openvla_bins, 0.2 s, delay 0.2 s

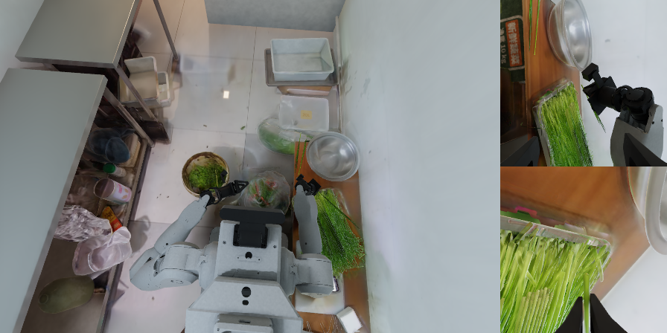R 383 135 1381, 54 13 84, 62 -72 -29, 5. L -28 96 1242, 87 -28 41, 35 -23 -91, 59. Camera 1490, 1 -34 -94

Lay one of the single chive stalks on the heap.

131 137 130 127 130 140 5 128 128 128 128 128 128 170
